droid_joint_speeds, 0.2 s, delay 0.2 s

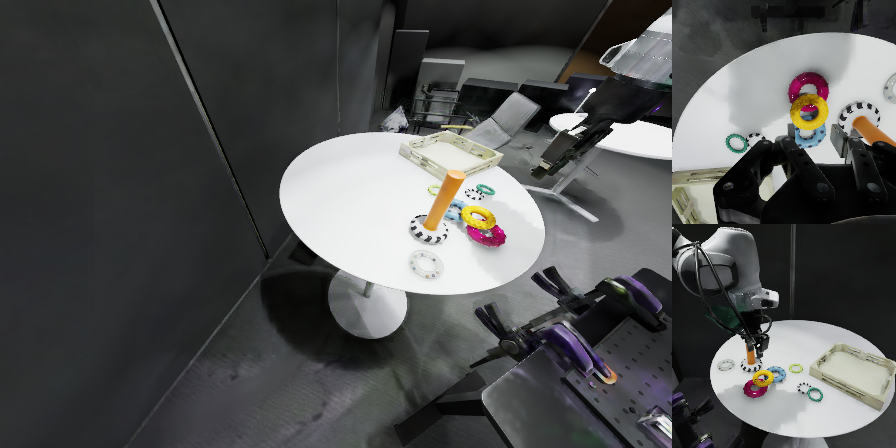R joints 4 -12 -15 -151 3 144 -11, 435 -65 206, 8 5 -100, 1 100 5, 46. Camera 278 509 437, 63 -29 -72, -42 -91 1

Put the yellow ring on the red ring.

[0.02, 0.43, 0.05, 0.16, 0.05, 0.17, 0.04, 0.47]
